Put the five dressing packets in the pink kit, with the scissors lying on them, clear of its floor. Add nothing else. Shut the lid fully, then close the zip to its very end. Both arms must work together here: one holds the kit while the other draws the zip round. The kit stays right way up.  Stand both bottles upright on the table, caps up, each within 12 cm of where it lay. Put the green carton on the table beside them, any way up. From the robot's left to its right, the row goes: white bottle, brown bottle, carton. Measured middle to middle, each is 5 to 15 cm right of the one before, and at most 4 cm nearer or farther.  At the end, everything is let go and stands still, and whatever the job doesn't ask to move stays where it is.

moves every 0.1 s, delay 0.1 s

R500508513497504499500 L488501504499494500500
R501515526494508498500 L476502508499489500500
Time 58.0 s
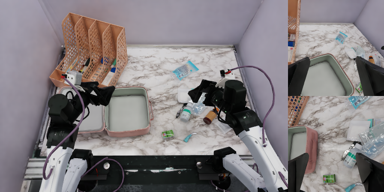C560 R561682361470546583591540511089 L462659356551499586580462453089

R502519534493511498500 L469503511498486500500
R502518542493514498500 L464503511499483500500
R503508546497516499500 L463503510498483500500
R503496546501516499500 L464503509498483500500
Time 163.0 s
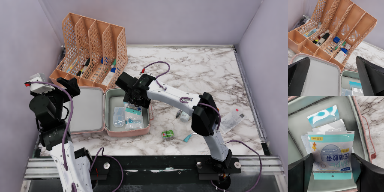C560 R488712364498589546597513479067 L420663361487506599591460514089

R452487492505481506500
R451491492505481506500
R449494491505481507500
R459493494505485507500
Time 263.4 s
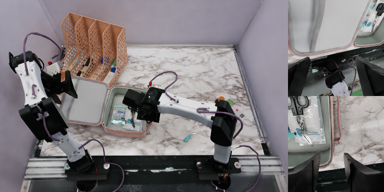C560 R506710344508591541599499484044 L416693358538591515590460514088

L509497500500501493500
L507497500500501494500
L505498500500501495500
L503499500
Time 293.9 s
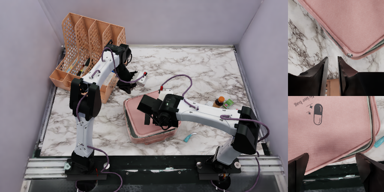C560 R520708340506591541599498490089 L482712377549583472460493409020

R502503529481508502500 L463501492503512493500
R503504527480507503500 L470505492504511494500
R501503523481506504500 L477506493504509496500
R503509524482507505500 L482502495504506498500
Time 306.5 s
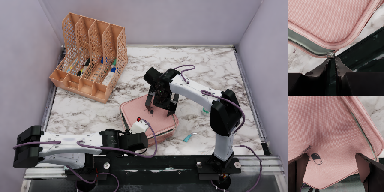C560 R519717354501600509596501472088 L490723312528585544587497451011

R533550492491499481500 L503509522512466505490
R533550492491499481500 L504509523512468505490
R533550492491499481500 L506509523513470505490
R533550492491499481500 L508509523513472505490
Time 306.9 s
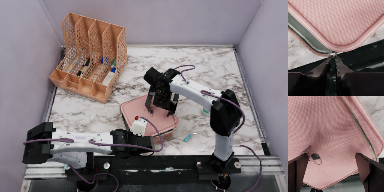C560 R519717354501600509596501472088 L491723312516586548596499471011

R533550492491499481500 L508509523514473505490
R533550492491499481500 L508509524514474505490
R533550492491499481500 L508509524514475505490
R533550492491499481500 L509509524514477505490
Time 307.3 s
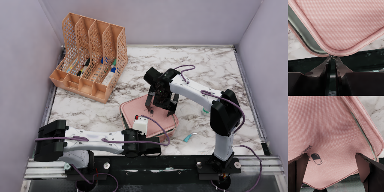C560 R519717354501600509596501472088 L494723312504587549600500492011

R533550492491499481500 L510509524515479505490
R533550492491499481500 L511508524515480506490
R533550492491499481500 L513508524515481506490
R533550492491499481500 L516508525515484506490
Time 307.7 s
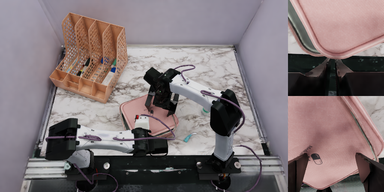C560 R519717354501600509596501472088 L497723313494587549600502509011

R533550492491499481500 L519508525514486506490
R532550492491500481500 L520507525514490505490
R532550492491500481500 L520506525514493505490
R532550492491500481500 L520506524513496504490
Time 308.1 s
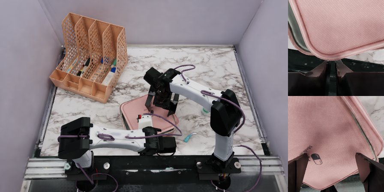C560 R519716354502600510596501472088 L501723314487586549598504520011

R532551492491500481500 L520506524513498503490
R532551492491500481500 L523502524514499501490
R531551492490500481500 L526498524514499499490
R531551492490500481500 L525498524514500499490
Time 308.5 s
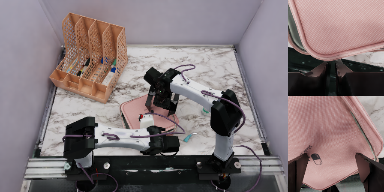C560 R520716354502599510596501473088 L502722314484586548597505523011

R531552492490500481500 L523500524514500499490
R530552492490501481500 L522500524514501499490
R530552492490501481500 L522501524514501499490
R530552492490501481500 L522501524514501499490
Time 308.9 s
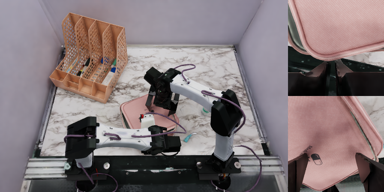C560 R520716354502599510596501473088 L503722314484586548597505523011

R530552492490501481500 L522501525514501498490
R530552492491501481500 L520501524514501498490
R529552492491501482500 L515500523514501499490
R529551492491502482500 L511499522514501499490
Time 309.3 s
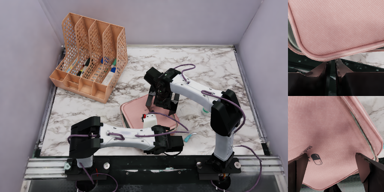C560 R520716354502600510597500474088 L506723315483586548597505524011

R529551492491502482500 L507498521513501499490
R529551492491502482500 L502498519512501500490
R528550492491502482500 L498497517511501501490
R528550492491502482500 L495497515510501503490
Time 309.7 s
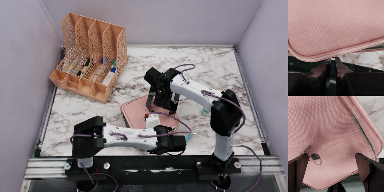C560 R520716354503599510597500474088 L509723316486585551597501524011

R528550492490502482500 L494497515510501503490
R528551491490501482500 L493497514509501503490
R528551491490501483500 L493497513509501503490
R528551491490501483500 L492497512508501504490
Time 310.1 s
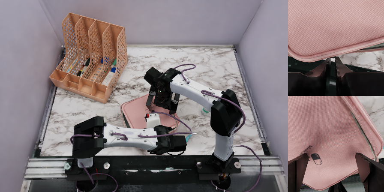C560 R521716355503599510596500473088 L510723317487584552597500524011

R527551490490501483500 L492498511508501504490
R527551490490501483500 L492498510507501504490
R527551489489500483500 L492497509506500503490
R527551488489500483500 L492498507505500503490
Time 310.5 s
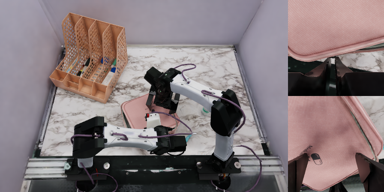C560 R521716355504599512596500472088 L510723318487583555597500523011

R527551487488500483500 L492498506504500503490
R527551487488500483500 L492498506504500503490
R527551487488499483500 L492498505503500503490
R527551487488499483500 L492498505503500503490
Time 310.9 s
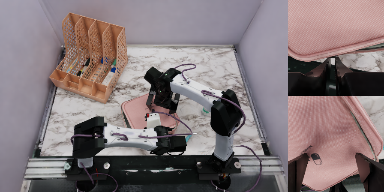C560 R521716356504599512596500471088 L510723319487582555597500523011

R526551487488499483500 L492498505503500503514
R527551487488499483500 L492498505503500503507
R521538491491499487500 L492496504503500503507
R515524496495500492500 L492500490495499503500
R511513500498500495500 L493499488495499503500
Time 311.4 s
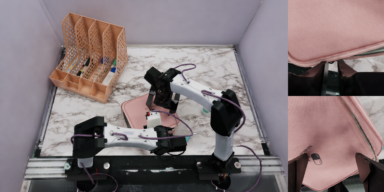C560 R521716356504599512596500471088 L510721322488578562597498522019

R507503502500500497500 L495494483495499503500
R502492505502500500500 L496488478494499503500
R502476505503500502500 L498476471493499500506
R501460505505500505500 L499468464491498497506
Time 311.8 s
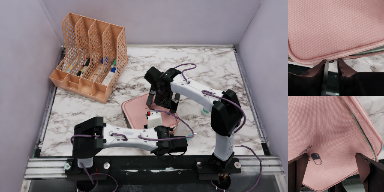C560 R521716356504599513596499471088 L511718323488575565598497522019

R511453501507498507496 L484472468486495495517
R524454496509497507500 L467477477483491494514
R531462493509497506500 L457487485481489495510
R541479491507496502492 L457502486479489499514
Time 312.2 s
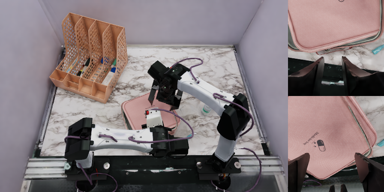C560 R525701356497597523596510472085 L510703322496574567596484524036

R544495490506494499492 L462518482477491504513
R541506491504494498494 L471528477476493507510
R539510492506492498491 L472529478474492505508
R536510493508491499492 L472524480473490502507
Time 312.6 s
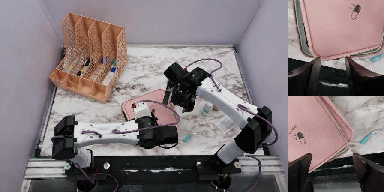C560 R539699350499597526596508475075 L503703326491576564593484532051

R525509496507492499494 L475521478474491500505
R520507493509490500492 L478519479473490497507
R514506490511489500492 L480520480471489496507
R511508479513486500485 L480523486468486494512
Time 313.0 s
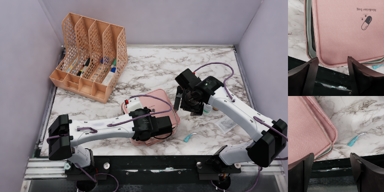C560 R547701346498595531598508481065 L497703330487580558589483543059

R506504473516484501491 L481524489466484493508
R494504470518482501485 L487524488465484490512
R488508469518482500491 L494521486465484487507
R481515471516484497486 L501519484466486485511
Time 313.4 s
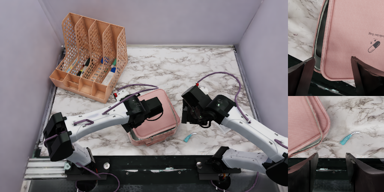C560 R549702333491589546600509502045 L488705339480589542575486564075

R477519473514488495492 L508517483467487483507
R481515486510495497494 L514515478471492485506
R477513489510498499495 L521513479473493485508
R472512490511499501495 L525510481474493484507
